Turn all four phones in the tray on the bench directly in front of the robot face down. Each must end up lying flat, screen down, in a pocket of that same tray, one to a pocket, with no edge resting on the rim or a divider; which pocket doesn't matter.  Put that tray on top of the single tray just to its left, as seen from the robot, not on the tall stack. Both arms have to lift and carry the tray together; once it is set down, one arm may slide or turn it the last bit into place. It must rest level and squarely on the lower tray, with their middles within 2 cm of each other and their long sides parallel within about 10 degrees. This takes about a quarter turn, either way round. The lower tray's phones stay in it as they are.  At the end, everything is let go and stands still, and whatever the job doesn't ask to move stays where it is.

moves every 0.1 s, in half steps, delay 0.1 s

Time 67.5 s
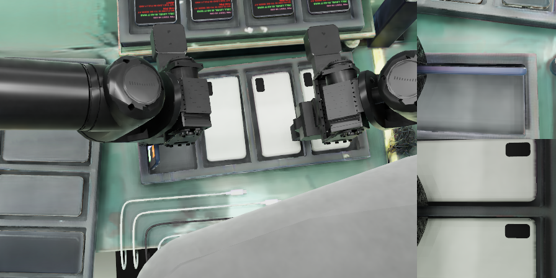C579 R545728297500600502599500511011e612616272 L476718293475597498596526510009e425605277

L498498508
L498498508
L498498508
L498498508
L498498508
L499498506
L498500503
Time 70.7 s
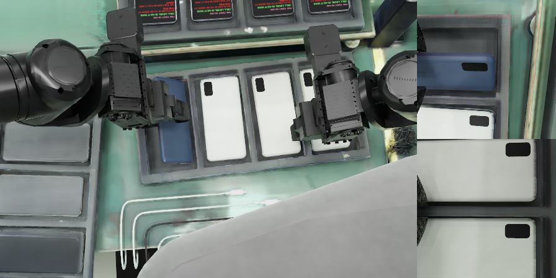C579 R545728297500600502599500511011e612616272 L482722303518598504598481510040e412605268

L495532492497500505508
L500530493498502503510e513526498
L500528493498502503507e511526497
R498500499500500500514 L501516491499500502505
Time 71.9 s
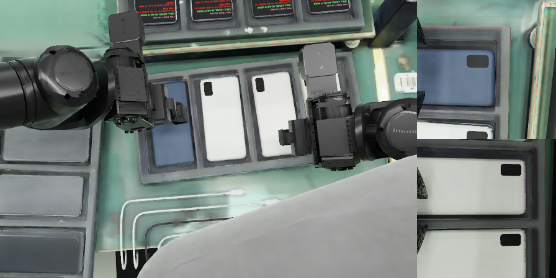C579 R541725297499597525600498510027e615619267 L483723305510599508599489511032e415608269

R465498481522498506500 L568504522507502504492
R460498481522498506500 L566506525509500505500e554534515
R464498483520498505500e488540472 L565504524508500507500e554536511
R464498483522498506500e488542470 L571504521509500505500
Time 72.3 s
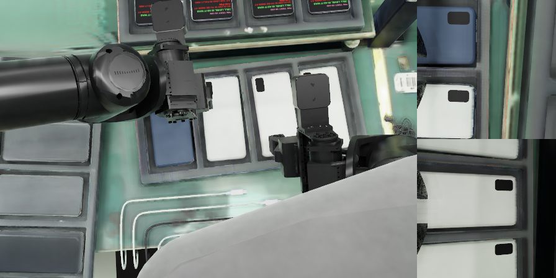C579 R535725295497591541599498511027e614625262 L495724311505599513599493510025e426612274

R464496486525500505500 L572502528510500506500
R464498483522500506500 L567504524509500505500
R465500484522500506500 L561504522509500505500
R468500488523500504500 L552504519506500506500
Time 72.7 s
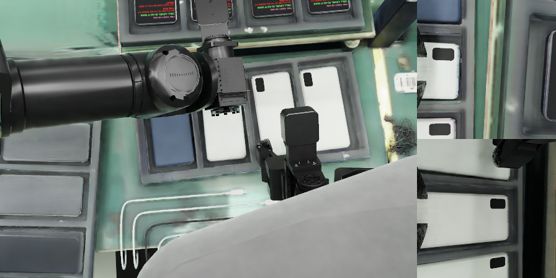C579 R530724294495581558600499510027e610633257 L508724317501598521599497510025e438616276

R470502487519500504500 L545504515505500503500
R480502491511500502500 L529504510e527522493
R481500493512500503500 L523504504503500502500e522524490
R474494496519500504500e483528469 L524504503
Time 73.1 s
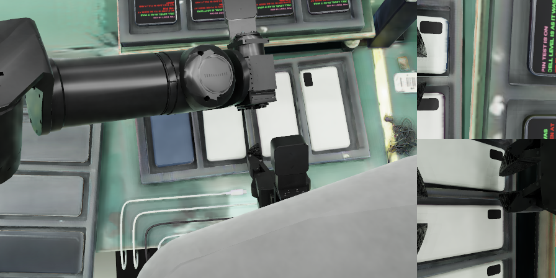C579 R526724293494574567600499510027e606638254 L514724321498597525600499510025e446618277

R476500490514500504500e484530465 L527502502502500501500
R485502494506500501500 L515502502
R487498499506500501500 L508508495
R485494503510500503500 L503514495
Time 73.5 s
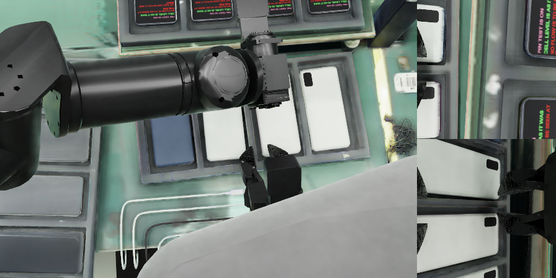C579 R523724292493568573599499510027e603642249 L517724322497596526599500510025e449620277

R485496498507500504500 L503516495
R490502497e497512477 L504510493e502518489
R493506500e498512476 L502506492e499518490
R496508502 L502504492
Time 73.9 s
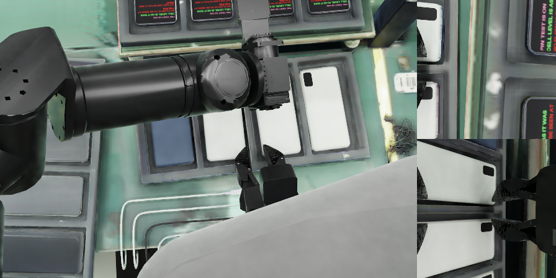C579 R521724291492565576599500511027e602644247 L518726322497596527600500510025e450622276

R500506504 L498502496
R496500502 L499502495
R494496503 L500502496
R494496503 L502502497
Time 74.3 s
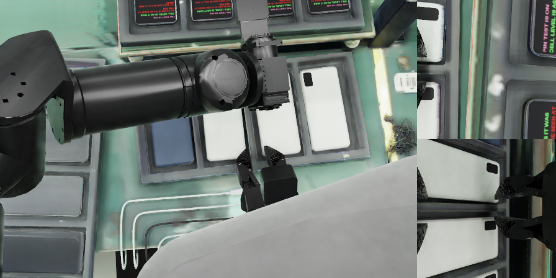C579 R522726291493565576599499510027e602645245 L517726322497596526599500510025e450622275

R494496503
R494494503
R495496501
R496498500
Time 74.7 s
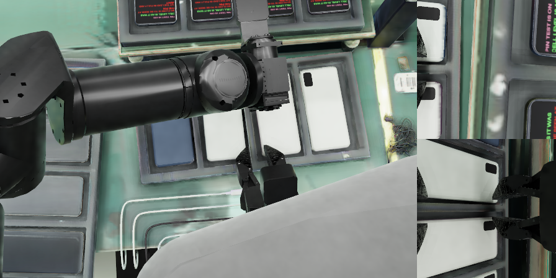C579 R522726291493565576599500510027e602645245 L517726321497597526599500510025e450622275

hold
hold
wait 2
R498504503 L499504502
R498506508 L499508502
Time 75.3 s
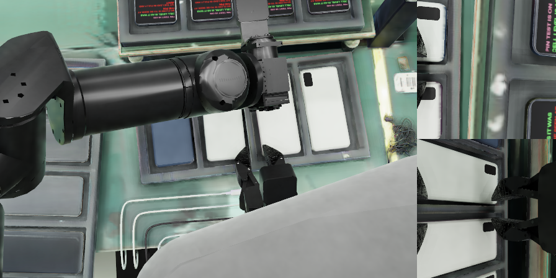C579 R521725292492565576599500510027e602645245 L517726321497597526599500510025e450623275

R499508509501498498500 L499508502
R500506507 L502504501
R502506504 L499506502
R502508504e500506484 L500508500
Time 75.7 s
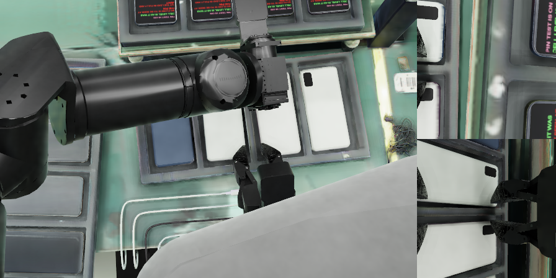C579 R520727292491564576599500511027e601645245 L517727322498597526599500510025e450623275

R503508502500500500486e501506482 L498508499499500502488
R505508499500502500486 L501508498500500500488e503514490
R509506501501502498476 L500506500500500500478e499514490
R506504501500502500483 L499504497498498499484
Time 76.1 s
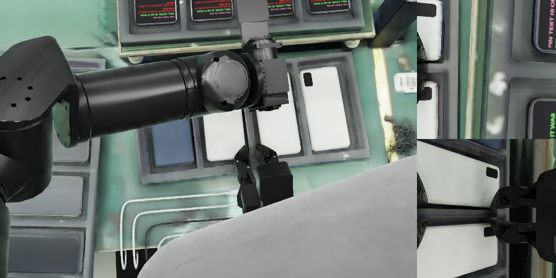C579 R520728293491564576599500511014e601646243 L518729322497597526600500510014e451624274

R502502501500500500489 L499500502500498500490
R502504501500500500489 L499502502500500500490
R501502503500500500489 L499502502500500500490
hold
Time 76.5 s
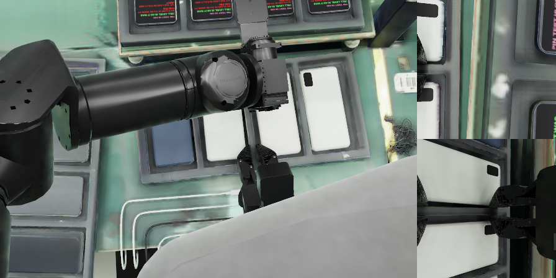C579 R521728293492564576599500511011e601646243 L517729322497597525599500510011e451625274

Re501502491
Re501502491
hold
hold
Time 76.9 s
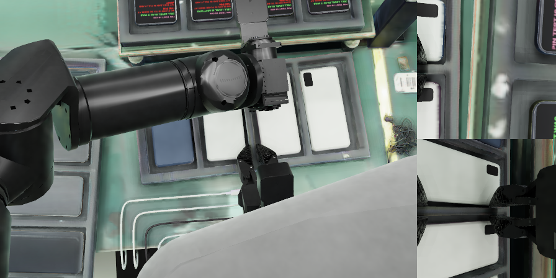C579 R521728293492564576599500511011e601646242 L517729322497597525599500510011e451625274

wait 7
R500490496 L499488495
R500476488 L498476487
R495464476 L495464476
R493458473 L493458473
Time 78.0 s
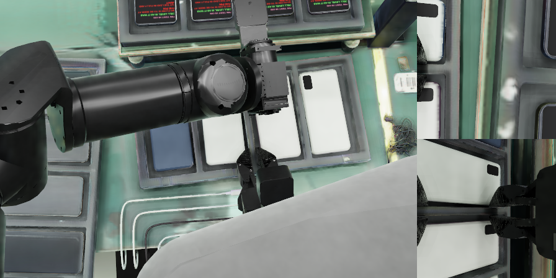C579 R520725289492565575599499511011e602646241 L517726318497597525599500511011e446625273

R472466469502496501490e499508474 L470464468501496498490
R454474468502494501490e487516467 L449474468501494498490e432506478
R460484474 L455484474e445506479
R459488478501494503490 L454488475500494500490
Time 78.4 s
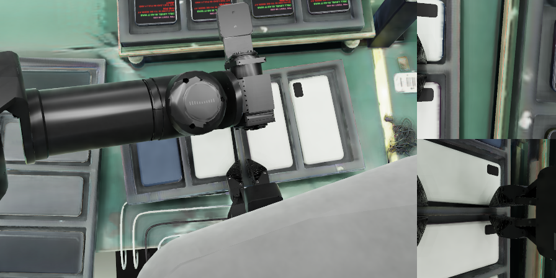C579 R513720282489565575599500514011e601648237 L509721311497597525599500513011e436625270

R452488479502492501490 L442486477502490501490
R447488476500492500490e474518473 L437488472500490500490
R448492474500490500490e475518464 L440492472500490500490
R449494472502492501490 L439494469500490500490
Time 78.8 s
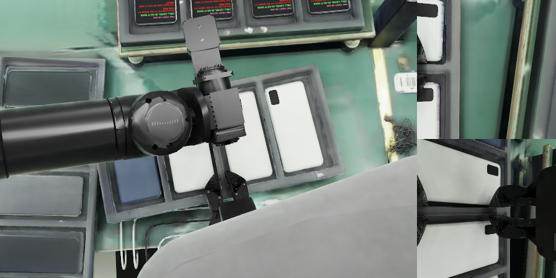C579 R504718278485565575598499520011e596650235 L499719307495597525598500519011e426625266

R451496473502492501490 L441494470501490498490
R452496472500488500490 L438496468500488500490
R452498472500484500490e484508476 L437498465500486500490
R455498474502484501490e487508471 L440498467502486501490
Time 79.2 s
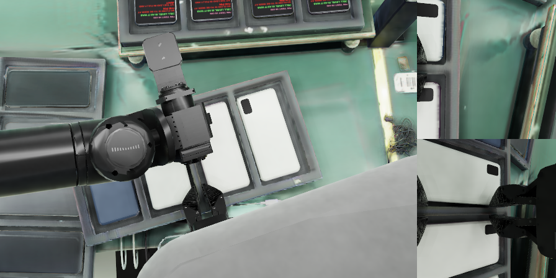C579 R493718272477564573595499530011e591653231 L484719300493597524596500529011e414623258

R458498473499486502490 L440498467500484500490
R455496474500484500490 L439498466500482500490
R456496476500484500490 L439496469500482500490
R457498479502482501490e485504494 L439496469500482500490
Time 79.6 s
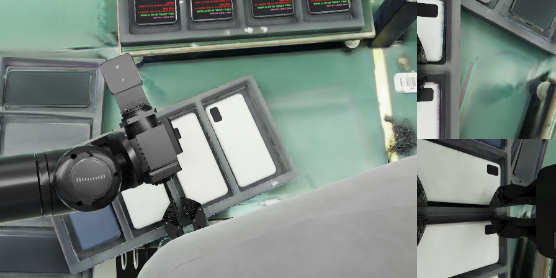C579 R485718267470565570592500539011e588654229 L474719293490597523592500539011e407622251

R454498480502480501490e487504495 L437496470502480501490
R458498480500482500490 L441496470503482499490
R457496482500480500490 L438498471501480498490
R455496485502478501490 L435498473500478500490
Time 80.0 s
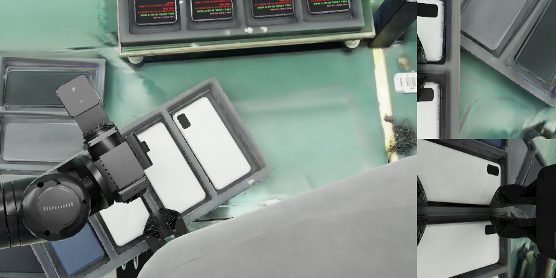C579 R475718261459565564584500554011e585654230 L459719286487597522585500553011e398619242

R456496488502480501490 L438496475500478500490
R457496491503478499490 L438496475500476500490
R455496494500474500490 L434496475502472501490
R464496498500478500490e493498517 L446496482502478501490
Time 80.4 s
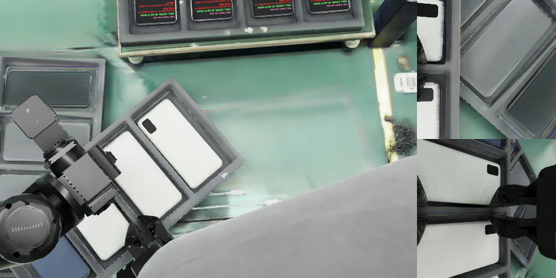C579 R467718259450565557576500566011e583654234 L448719281483597519576501565011e393615236

R464496509502476501490e494496522 L444496488500476500490
R459496515502470501490 L435496492501468498490
R453494528502466501490 L430494501504464500490
R455492536502466501490 L433492507503464502490
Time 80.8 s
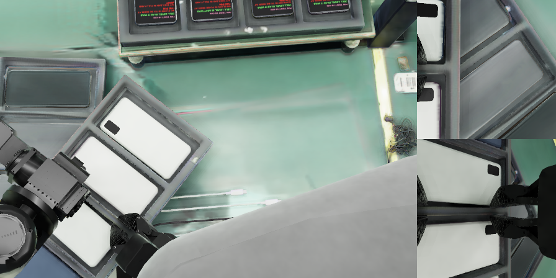C579 R459718259439565545560501580011e581652241 L436719277480597514561501579011e390612230

R458494540504466500490 L439494508502466501490
R457494542504468500490 L438494510503466499490e492492479
R455494541503466499490e473478549 L438494510503466502490e493494480
R454494543502466501490e470476547 L440494511503464502490
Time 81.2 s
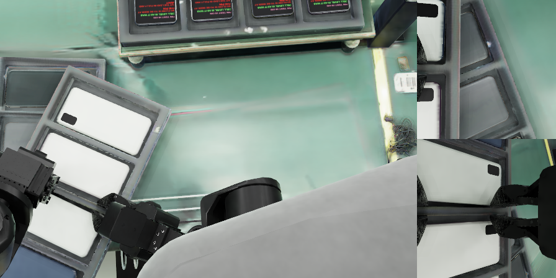C579 R450718265429565528538500593011e577648253 L423719276477597508539501592011e388609227

R456494551502468501490 L446494517504466500490
R459492555503468502490 L447494522504466500490
R474492540503482502490 L467494520503480502490
R481496535503488502490 L478496522503486502490
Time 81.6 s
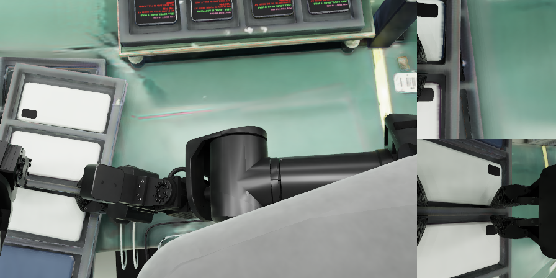C579 R442718274425565511515500599011e570642263 L413719278475597504516500599011e387609226

R481500533502484501490 L477502519502484501490
R484498535503488499490 L480500523502486501490
R488498532502494501490e485496505 L485500526502490501490
R491500527502496501490e489502498 L489500523502494501490
